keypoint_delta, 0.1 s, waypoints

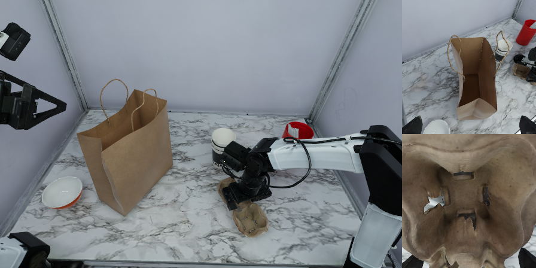R 160 636 392, -3 100 7, 93 0 37, 93. L -284 234 352, 44 54 72, 85 0 -52, 94. Camera 682, 3 66 75, 100 -4 0

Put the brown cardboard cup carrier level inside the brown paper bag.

R500509497497501495504501500 L501500499499500502498501500
